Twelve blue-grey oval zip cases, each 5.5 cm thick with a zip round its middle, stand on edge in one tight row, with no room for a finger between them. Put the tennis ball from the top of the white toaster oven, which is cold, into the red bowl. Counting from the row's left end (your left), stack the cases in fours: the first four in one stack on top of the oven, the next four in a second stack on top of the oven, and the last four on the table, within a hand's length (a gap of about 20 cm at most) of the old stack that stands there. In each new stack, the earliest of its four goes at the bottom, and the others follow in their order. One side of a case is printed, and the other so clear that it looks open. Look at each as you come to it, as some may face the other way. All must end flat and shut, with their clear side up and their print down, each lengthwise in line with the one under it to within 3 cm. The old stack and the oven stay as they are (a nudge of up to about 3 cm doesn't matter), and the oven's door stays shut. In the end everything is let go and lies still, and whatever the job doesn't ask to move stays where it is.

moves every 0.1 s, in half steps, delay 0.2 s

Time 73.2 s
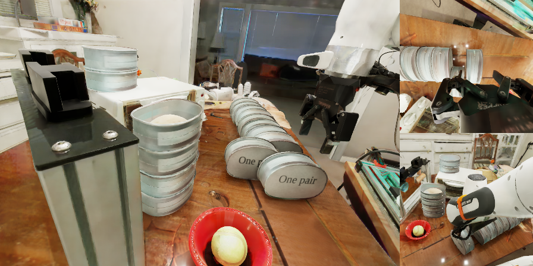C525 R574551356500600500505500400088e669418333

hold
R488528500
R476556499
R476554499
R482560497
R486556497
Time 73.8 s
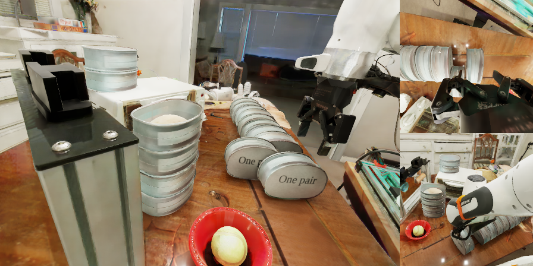C525 R573555356500600500505500400088e665418334

R488554498
R490554496
R492544496
R494536496
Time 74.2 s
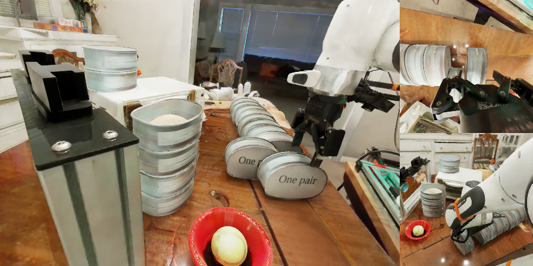C525 R572562356501600500505500400088e655417336

R494522496500502502460
R492512498500502502460
R492504498500502504460
R492502498500502504460
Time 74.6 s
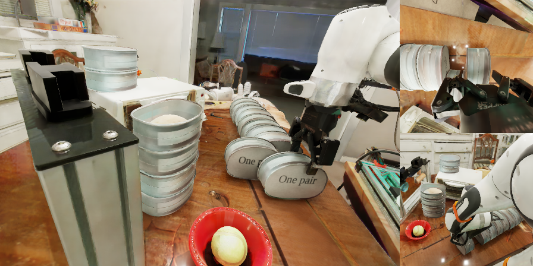C525 R573567356502600500505499400075e649417337

R494500496500502504460
R494500496500502504460
R496500496500500502460
R498502496500500502460
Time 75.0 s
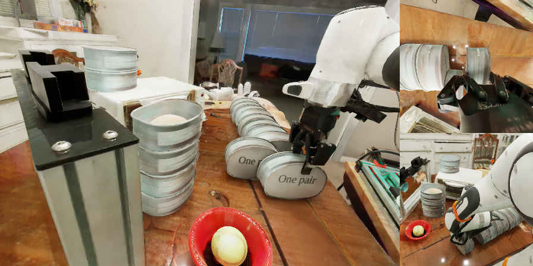C525 R572567356501600499505499400056e648417338

R500502496
R502502496
R502502496
R504502496
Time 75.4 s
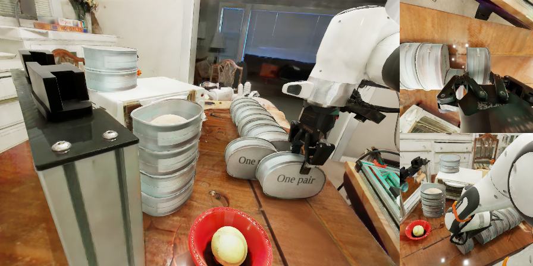C525 R571567356500600499505499400056e648417338

R493462486
R483420477
R465384481
R448354490
R460380498
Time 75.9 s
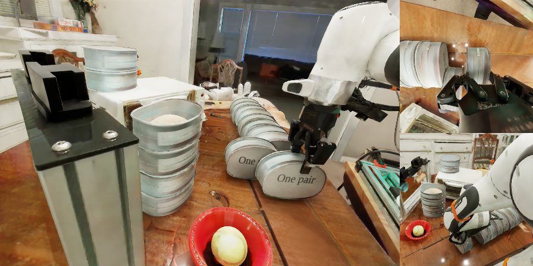C525 R569562354500600499506499400056e652417337

R480420503
R500460502
R510484500500504494490
R510488500500504494490
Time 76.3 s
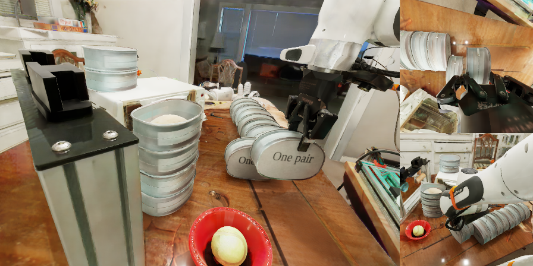C525 R562549353497600499507500400056e660417335

R510488500500504494490
R506488502
R502488502
R500490504
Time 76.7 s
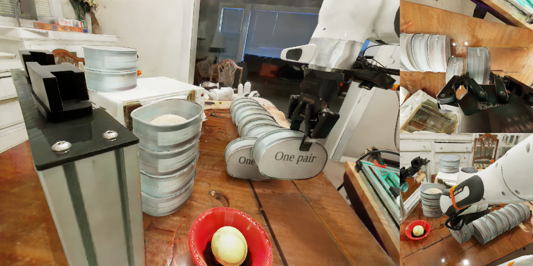C525 R564549353500600499506499400056e661417334

R502494504
R502498504
R502500504
R502502504
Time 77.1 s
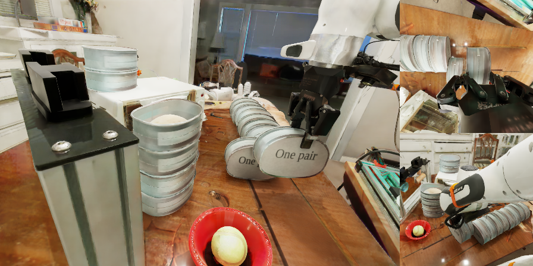C525 R564547353500600499505499400056e662417334

R502502504
R502502504
R502502502
hold
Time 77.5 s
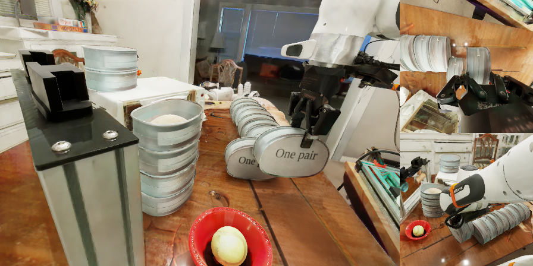C525 R564547353500600499505499400056e662417334

hold
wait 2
R478468509
R453432516
R427400525504488510490
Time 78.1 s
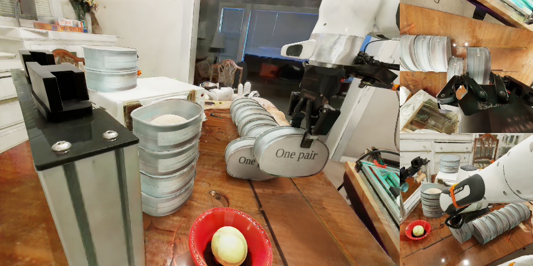C525 R564547353500600500505499400056e662417334

R409382532505474520490
R402380538507466526490
R406386540507462528490
R404392544509464528490
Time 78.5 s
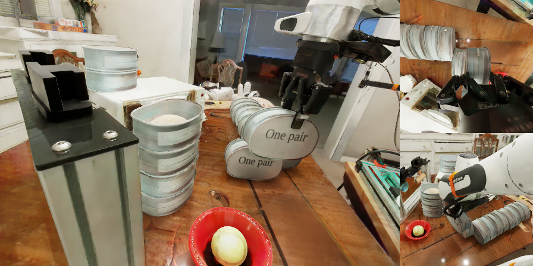C525 R552532357492600502512503401056e664417334

R398398544511464528490
R390404546513462531490
R382408545515462531490
R376416549519462531490
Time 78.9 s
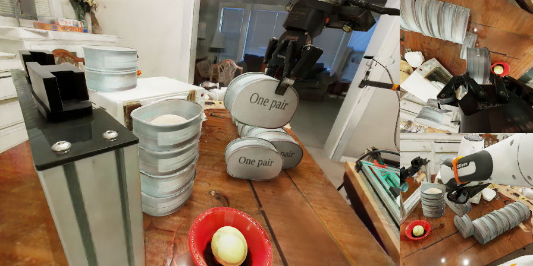C525 R539516363478597506526512404056e665418335

R368422553519464531490
R372436551519468527490
R380448549519470523490
R388456545519472521490
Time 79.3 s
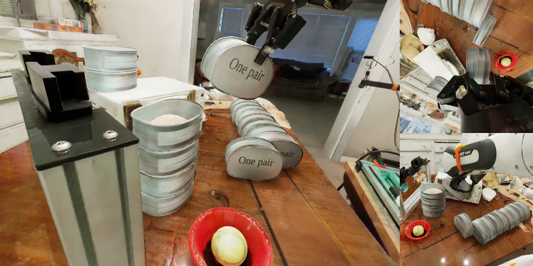C525 R525502370463592510538525411056e662417336

R390462544519474521490
R390462544519474521490
R392464544519476519490
R388466545521476519490
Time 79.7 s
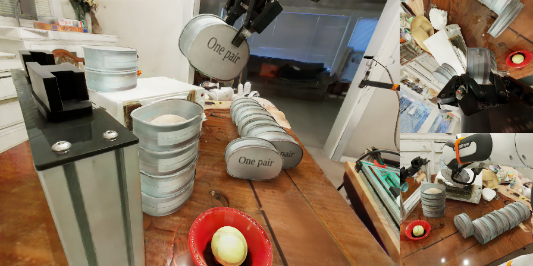C525 R512495375453587513544536418056e655417338

R386468545521476519490
R386472545521478519490
R384476547523478521490
R382478547523478521490
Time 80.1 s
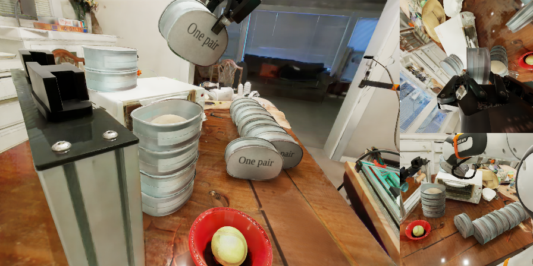C525 R500489381444581516548548426056e648417340

R382480547521478521490
R380486547523480519490
R380488549525480519490
R380490549525482519490
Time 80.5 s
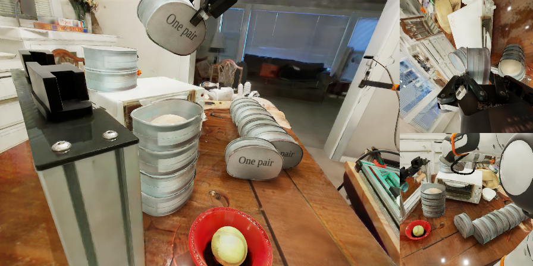C525 R487486386436574518550559436056e638418342

R380496549529480521490
R380498551535478523490
R380504551539478526490
R380510551541480526490
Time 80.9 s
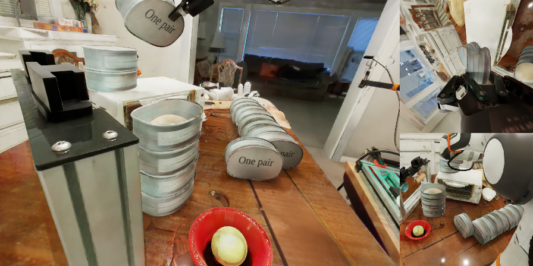C525 R474483391428566521550570449056e626422344

R382516553543482526490
R384520557543482528490
R383524559543484528490
R387528561543486528490
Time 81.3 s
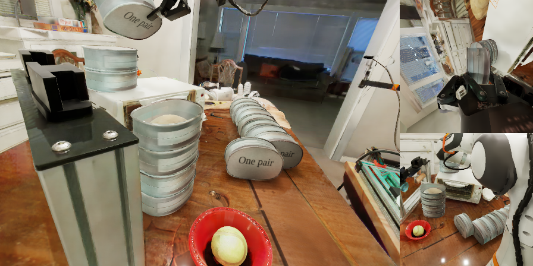C525 R460484395418553524546584470056e614428348

R414544553531492521490
R438558538521496515490
R463556526512498510490
R475544519508500506490
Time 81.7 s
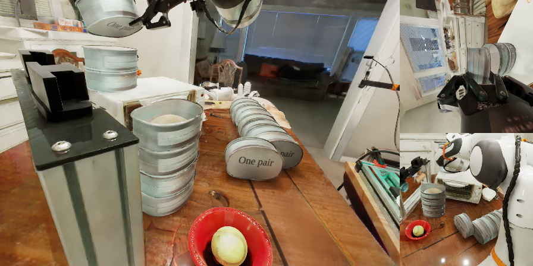C525 R448490401413542526539591485056e604436356

R483526515508500506490
R487514515508500504490
R489510514506500504533
R491510514506500504533
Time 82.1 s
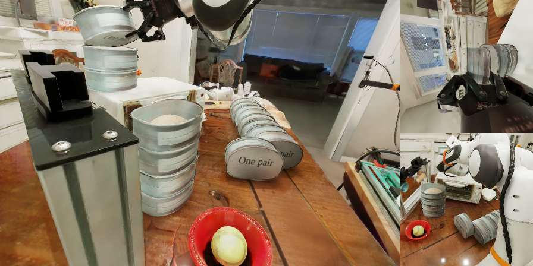C525 R446494401412540526538592487056e600440358

R491510514506500504533
R491510516506500504524
R491512516506502504515
R491512514506502504506
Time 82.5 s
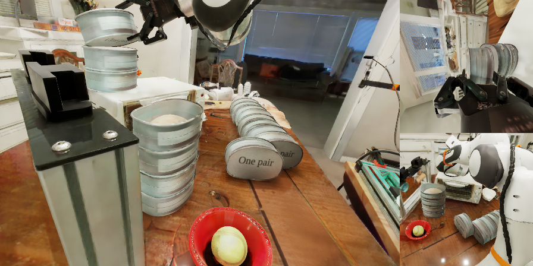C525 R446494401412540525538592487082e600441359

R494508510
R496504504
hold
R500494498
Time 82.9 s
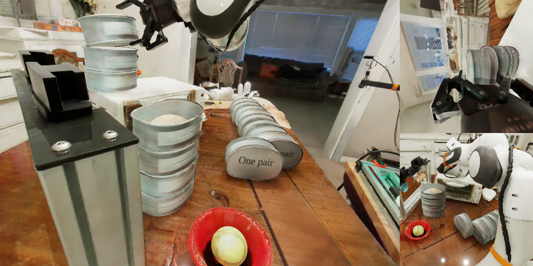C525 R445496403411538527536593489088e598442360

R500494496
R502496496
hold
R492504504496500490500
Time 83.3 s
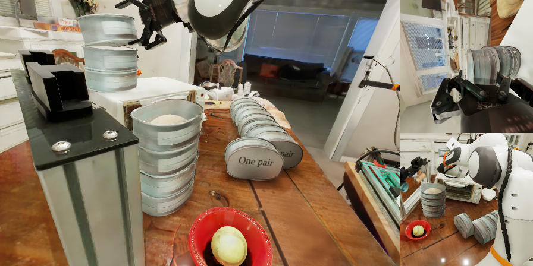C525 R445496403411537527535593490088e598443359

R480506511495500480500
R494504506495500482500
R512498496494500488500
R547500484496498492500
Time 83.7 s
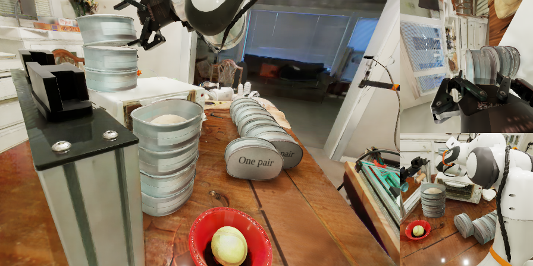C525 R443496404413542527540591488088e598443358

R571506481496498492500
R575508481496498492500
R589472474498498494500
R601438468500498494500
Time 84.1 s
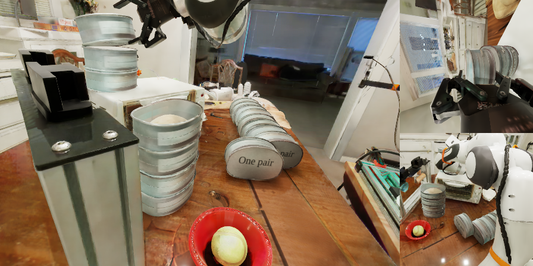C525 R446496403414543526541590487088e600440357

R587442470
R569462475500498494500
R551492480498498492500
R537516485496498492500
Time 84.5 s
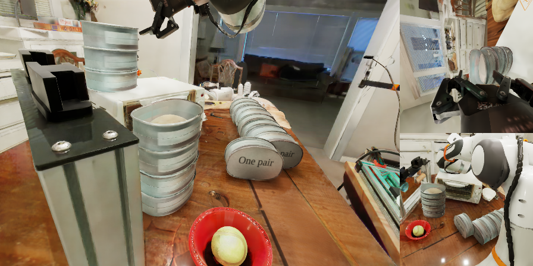C525 R454486401413541527540591488088e607434355

R526522489494498492500
R522520491494500492500
R518510493496500494500
R514502493
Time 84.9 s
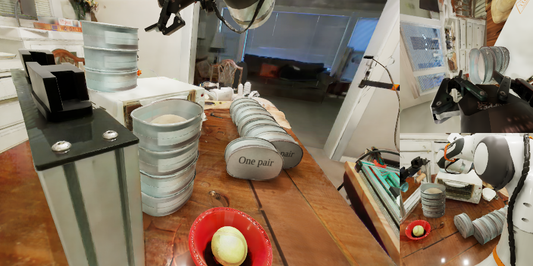C525 R457488400414543527542590488088e610431354

R508496496
R506496500
R502498504
R498500504
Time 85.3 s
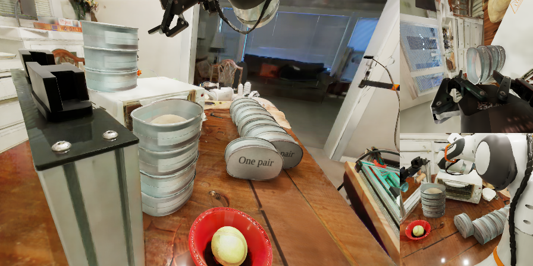C525 R459488398415545526543589487088e612430353

R496502504
R494502500
R494502498
R494502498
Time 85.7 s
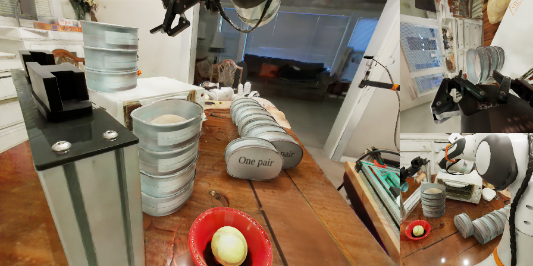C525 R460488399415546526544589487088e612430353

R494502498
R494502500
R494502502
R496502502
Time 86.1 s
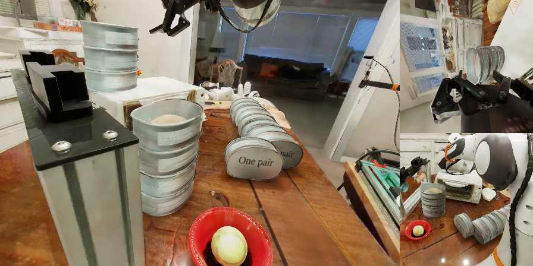C525 R460488399415546526544589487088e612430353

R496500502
R496500502
R496498502
R496496502
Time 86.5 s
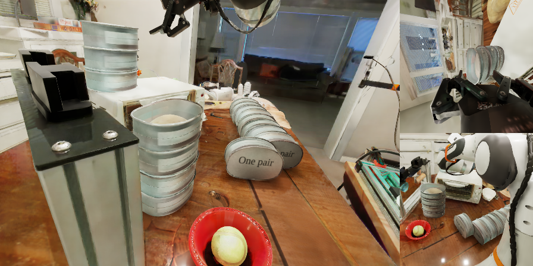C525 R460488399415546526544589487088e612430353

R496496502
R496496502
R496496502
R496498502
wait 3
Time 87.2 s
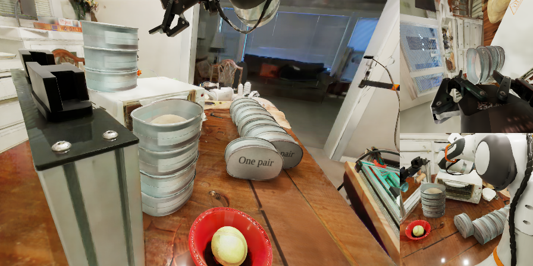C525 R459488399415546526544589487088e612430353

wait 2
R502502498498500500500e502498502
R508512494494500498500e506496500
R516526489486502493500e510494498
R529546481479506487500e516488493
R545568472469510481500e525484487
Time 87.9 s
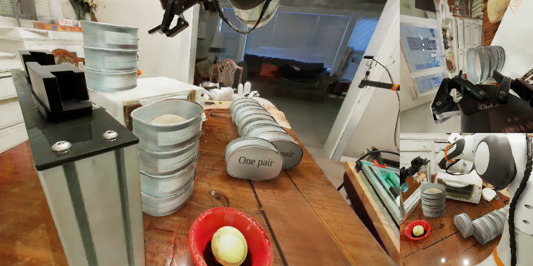C525 R459488399415546526543589485088e612430353

R564586465461514474500e533476481
R584596459457518468500e543470476
R606602456453522464500e555464470
R628604455450528460500e563460467
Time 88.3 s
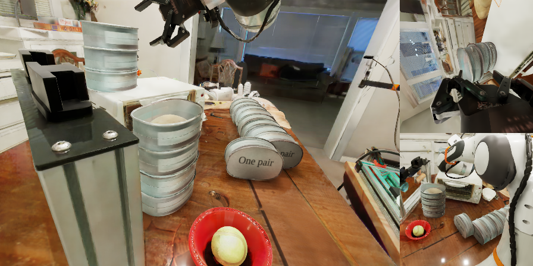C525 R462500395420556522548581468088e612429353

R646608452448534458500e570458465
R662610451448542456500e576458463
R678610449450546452500e578458463
R690608450452550450500e580460463
